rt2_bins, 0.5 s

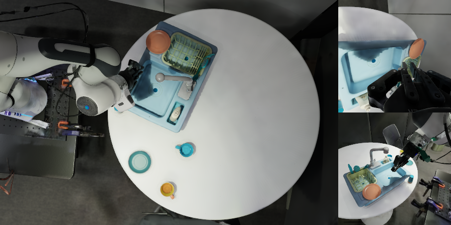R 464 122 199, 36 51 -79, 17 79 59, 12. Camera 591 -130 1516, 0 7 -100, 100 7 0

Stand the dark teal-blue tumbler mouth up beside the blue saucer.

0 98 73 105 77 105 187 217
